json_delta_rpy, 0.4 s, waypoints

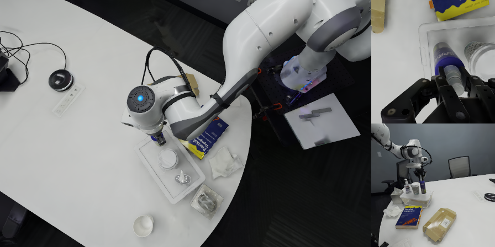R 727 39 307, 2 0 -100, -14 99 -1, 27. Camera 698 256 1096, -11 -26 -96, -92 39 0

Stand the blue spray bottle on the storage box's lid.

{"arm": {"position": {"x": 18.1, "y": 4.6, "z": -13.6}, "rotation": {"roll": 0.3, "pitch": 1.0, "yaw": -1.7}, "grip": 0.10}}
